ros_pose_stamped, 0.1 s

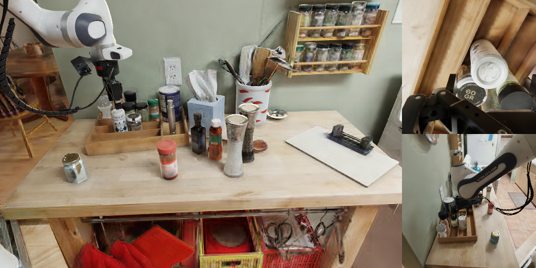R 473 279 145, 0 0 -100, 17 99 0, 88. Camera 165 -562 510, 56 66 -51, 75 -66 -3
pose: {position: {x: 0.4726, y: 0.2794, z: 0.1452}, orientation: {x: -0.085, y: -0.996, z: 0.000, w: 0.000}}
gripper: {position: 0.0881}

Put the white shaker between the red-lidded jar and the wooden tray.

pose: {position: {x: 0.4712, y: 0.2779, z: 0.1443}, orientation: {x: -0.084, y: -0.996, z: 0.001, w: -0.001}}
gripper: {position: 0.0877}
